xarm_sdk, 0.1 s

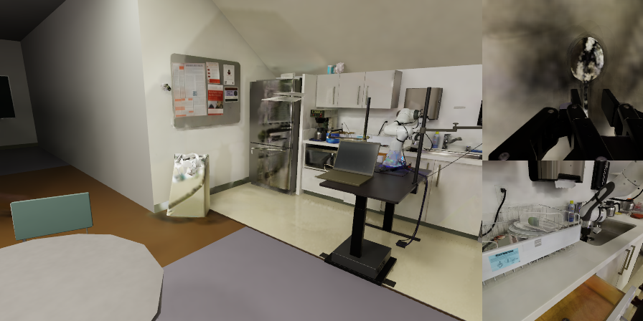R 656 -18 -109, -6 18 -98, -31 93 19, 29. Camera -3007 -694 587, 71 67 -23, 69 -73 0
arm.set_servo_cartesian([656.1, -18.3, -108.8, 168.8, 0.0, -161.7])
arm.set_gripper_position(277)

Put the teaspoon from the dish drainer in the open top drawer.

arm.set_servo_cartesian([658.3, -14.6, -111.0, 168.7, 0.0, -161.6])
arm.set_gripper_position(273)
